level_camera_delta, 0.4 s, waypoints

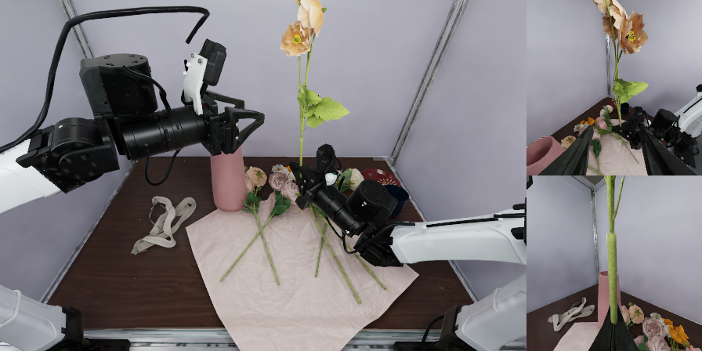R 75 356 458, -63 -25 73, 76 -1 65, 0. L -26 187 388, 82 5 57, 57 0 -82, 58. Camera 667, 0 64 77, 100 -1 0

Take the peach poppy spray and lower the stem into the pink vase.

R501479498505499506499 L501490496502502497499
